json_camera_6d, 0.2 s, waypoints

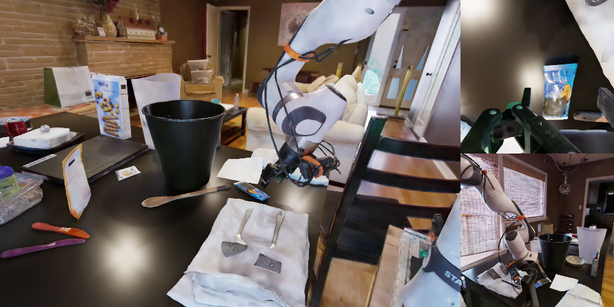R 132 97 797, -35 71 61, -76 15 -63, 73. Camera 479, 4 -91 -41
{"arm": {"position": [0.132, 0.097, 0.797], "rotation": [0.538, 0.685, -0.491, -0.764, 0.152, -0.627], "gripper": 0.073}}

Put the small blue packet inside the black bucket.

{"arm": {"position": [0.119, 0.091, 0.807], "rotation": [0.555, 0.686, -0.470, -0.752, 0.173, -0.636], "gripper": 0.072}}
